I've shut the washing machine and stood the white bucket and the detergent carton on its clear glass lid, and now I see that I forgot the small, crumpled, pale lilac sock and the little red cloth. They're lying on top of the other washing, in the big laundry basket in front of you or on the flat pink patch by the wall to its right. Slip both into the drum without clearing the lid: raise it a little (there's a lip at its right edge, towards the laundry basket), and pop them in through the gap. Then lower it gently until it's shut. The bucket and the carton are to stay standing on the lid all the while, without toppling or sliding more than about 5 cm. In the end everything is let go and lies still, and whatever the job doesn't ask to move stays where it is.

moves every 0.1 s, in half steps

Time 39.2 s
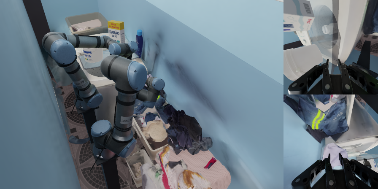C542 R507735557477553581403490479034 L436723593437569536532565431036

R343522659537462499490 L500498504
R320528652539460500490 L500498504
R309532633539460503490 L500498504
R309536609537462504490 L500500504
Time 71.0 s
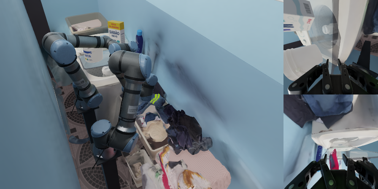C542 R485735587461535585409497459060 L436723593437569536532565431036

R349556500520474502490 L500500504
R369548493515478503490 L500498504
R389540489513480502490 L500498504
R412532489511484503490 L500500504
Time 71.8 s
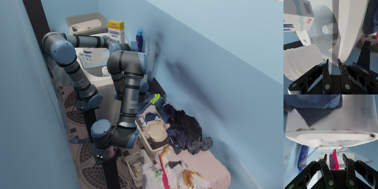C542 R462742586449526582415500447060 L436723593437569536532565431036

R494504497 L500500504
R496504498 L500500504
L500500504
L500500504
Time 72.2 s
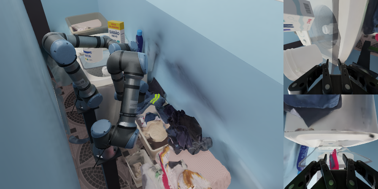C542 R462743586448526582416500446060 L436723593437569536532565431036

L500500504
L500498504
L500498504
L500500504
R494504522 L500500504
R470512580 L500500504
R434526657 L500500504
R388536725 L500500504
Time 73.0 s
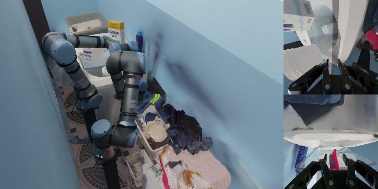C542 R459745594448526582416500446060 L436723593437569536532565431036

R398530694 L500500504
R367532712 L500500504
R355530700 L500500504
R366524671 L500498504
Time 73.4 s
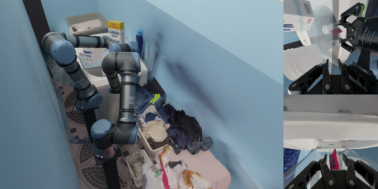C542 R444749620448526582416500446060 L436723593437569536532565431036

R396518623 L500498504
R433510576 L500500504
R463506540 L500500504
R482502520 L500500504
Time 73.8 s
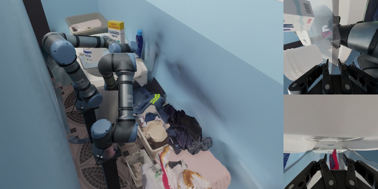C542 R434750631448526582416500446060 L436723593437569536532565431036

R492502510 L500500504
R496500505 L500500504
L500500504
L500498504
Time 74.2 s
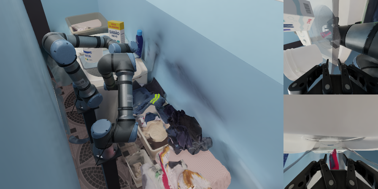C542 R433750632448526582416500446060 L436723593437569536532565431036

L500500504
L500500504
L500500504
R502500499500500500527 L500500504
R502500499500500500527 L500500504
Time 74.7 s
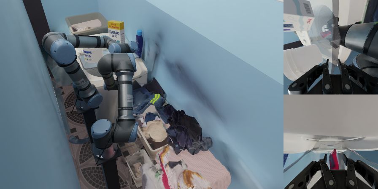C542 R433750632448526582416500446060 L436723593437569536532565431036

R502500499500500500527 L500500504
R502500499500500500527 L500500504
R502500499500500500526 L500500504
R500500500500500500510 L500498504
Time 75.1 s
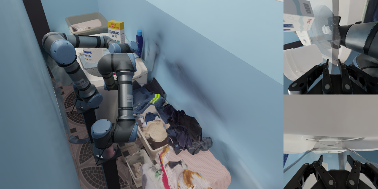C542 R433751632448526581416500446087 L436723593437569536532565431036

L500500504
L500500504
L500500504
L500500504
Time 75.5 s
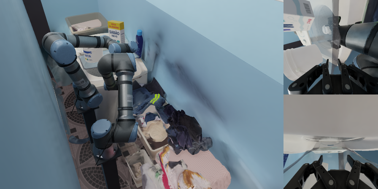C542 R433751632448526581416500446087 L436723593437569536532565431036

L500500504
L500500504
L500498504
L500500504
L500500504
L500500504
L500500504
L500500504
L500500504
L500500504
L500500504
R515500494499502498500 L500498504
R555502479496502493500 L500500504
R616504453493504488500 L500500504
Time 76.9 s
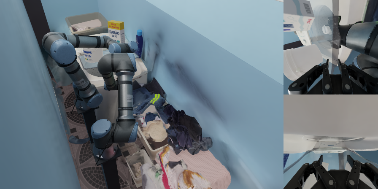C542 R435751632449527582415501447087 L436723593437569536532565431036

R684506415487506482500 L500500504
R748506366482506478500 L500500504
R708506380484506481500 L500500504
R737504336482506481500 L500500504
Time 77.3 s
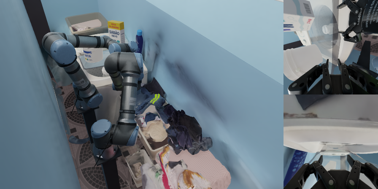C542 R460751620453535581414505449087 L436723593437569536532565431036

R673502368487504486500 L500498504
R705500315483504487500 L500500504
R653500353488502491500 L500500504
R681496287486504492500 L500500504
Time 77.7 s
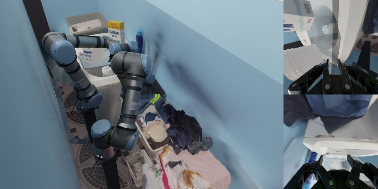C542 R483751601457543579414506450087 L436723593437569536532565431036

R635496331491504496500 L500500504
R654490264489506497500 L500500504
R611492314493504500500 L500500504
R620486254492506502500 L500498504
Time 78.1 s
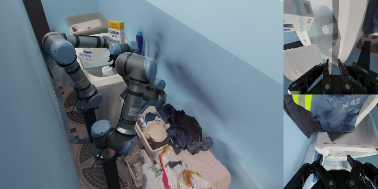C542 R500750577459547578413506451087 L436723593437569536532565431036

R584488307495506503500 L500498504
R581480254497508506500 L500500504
R566472216502512511500 L500500504
R545476265503510510500 L500500504
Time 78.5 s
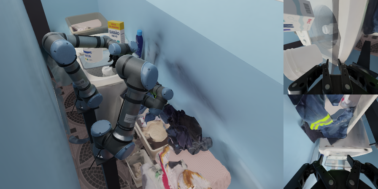C542 R511748549460548579412503453087 L436723593437569536532565431036

R526470244509514511500 L500500504
R501466249514516513500 L500500504
R484464250517520513500 L500500504
R471462272519522512500 L500498504
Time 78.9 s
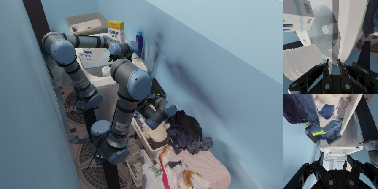C542 R513744518463542583409501459087 L436723593437569536532565431036

R463466311518520510500 L500500504
R466474362516516507500 L500500504
R475484413510512506500 L500500504
R485490451506508503500 L500500504
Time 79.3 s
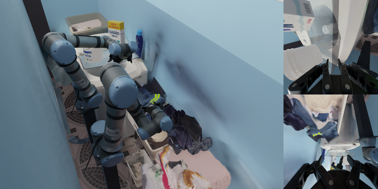C542 R509741500468535588406500466087 L436723593437569536532565431036

R492496475 L500500504
R495498487 L500500504
R497500495 L500500504
R498500497 L500500504
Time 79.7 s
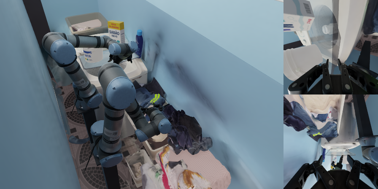C542 R508741498469534589406500467087 L436723593437569536532565431036

L500500504
L500500504
L500500504
L500500504
L500498504
L502502503504500502500
L502504503505500504500
L503512501510500506500
